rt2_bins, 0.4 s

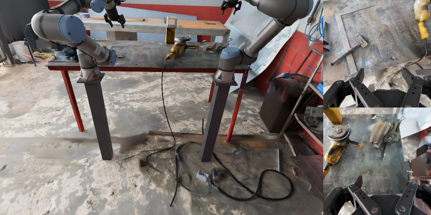R 380 -558 1300, 46 -1 -89, 0 -100 1, 88. L 226 311 1210, 49 -13 -86, -26 -97 0, 87. Camera -1255 0 1493, 82 -2 -57, -1 -100 2

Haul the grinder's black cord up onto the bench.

0 128 128 128 128 128 128 0 91 64 99 127 126 110 1
